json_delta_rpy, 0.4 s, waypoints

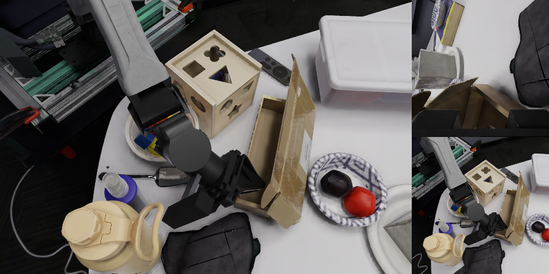R 525 -46 73, 84 18 -51, -39 -44 -81, 16. Camera 563 -229 582, -30 34 -89, 75 67 0

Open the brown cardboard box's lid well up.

{"arm": {"position": {"x": 6.4, "y": -10.3, "z": 5.0}, "rotation": {"roll": -0.4, "pitch": -1.5, "yaw": -1.1}}}
